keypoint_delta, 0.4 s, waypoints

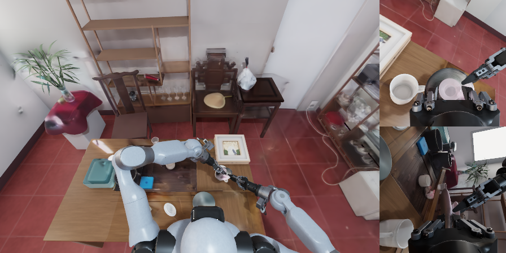R 227 995 445, -75 28 59, -17 -96 24, 14. L 194 991 475, 66 74 -11, 32 -41 -86, 49. Camera 1254, -1 76 65, 100 2 0

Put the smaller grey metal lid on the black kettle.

R500500500504517495497481504 L500500500492509519506491482
